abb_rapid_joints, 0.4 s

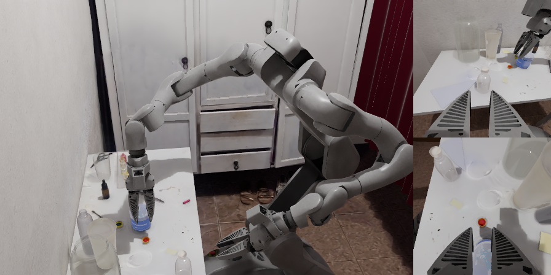R joints -1 -41 -61 -106 7 -68 59, 512 -62 90, 9 33 -94, 96 -27 0, 41. L joints 114 13 -25 -149 -12 28 -29, 339 230 138, 76 -35 -55, -42 -91 0, 41. Base. Camera 811 1171 1299, -34 -75 -56, -91 41 0
T_ROB_R: MoveAbsJ [-0.9,-40.9,-60.7,-106.3,6.8,-67.9,59.3], vmax, fine, tool0;
T_ROB_R: g_MoveTo 41.1;
T_ROB_L: MoveAbsJ [114.2,12.9,-24.7,-149.3,-12.0,28.1,-29.3], vmax, fine, tool0;
T_ROB_L: g_MoveTo 41.2;
Set_base [0.0,0.0,0.0];

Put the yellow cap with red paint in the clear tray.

T_ROB_R: MoveAbsJ [-1.8,-39.6,-60.8,-104.7,6.4,-66.9,58.1], vmax, fine, tool0;
T_ROB_R: g_MoveTo 42.5;
T_ROB_L: g_MoveTo 42.5;
